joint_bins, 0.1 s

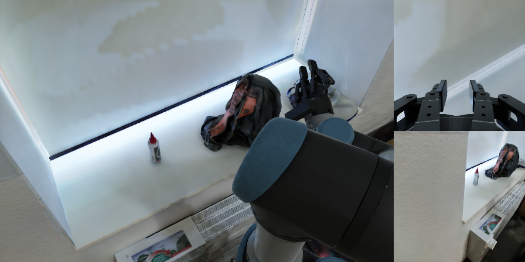R joints -236 -100 136 -63 54 -230, 492 -232 390, 89 -27 37, -44 -27 86, 28. Camera -83 330 933, 64 -24 -73, -37 -93 -1

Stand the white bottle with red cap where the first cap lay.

131 116 130 139 128 135 85
